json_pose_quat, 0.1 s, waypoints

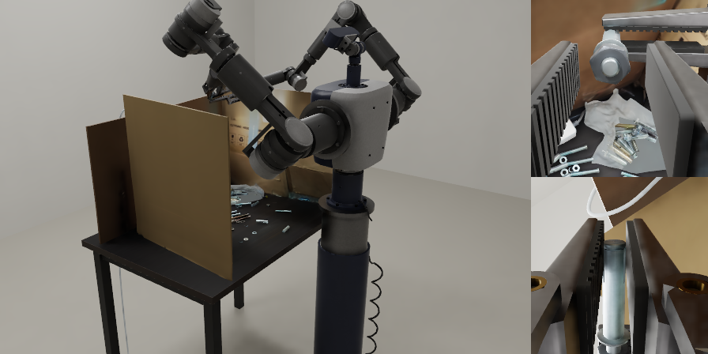R 595 -17 477, 51 83 -23, -56 12 -82, 10. L 551 25 512, 68 -50 -54, -48 -86 20, 30. Camera -712 1445 870, 55 -76 -34, -81 -59 0
{"right": {"position": [0.595, -0.017, 0.477], "rotation": [0.620, -0.664, 0.417, 0.002], "gripper": 0.010}, "left": {"position": [0.551, 0.025, 0.512], "rotation": [0.204, 0.859, -0.174, 0.436], "gripper": 0.030}}

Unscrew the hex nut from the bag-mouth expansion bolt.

{"right": {"position": [0.596, -0.018, 0.477], "rotation": [0.620, -0.665, 0.416, 0.002], "gripper": 0.000}, "left": {"position": [0.552, 0.025, 0.512], "rotation": [0.106, 0.802, -0.352, 0.472], "gripper": 0.031}}
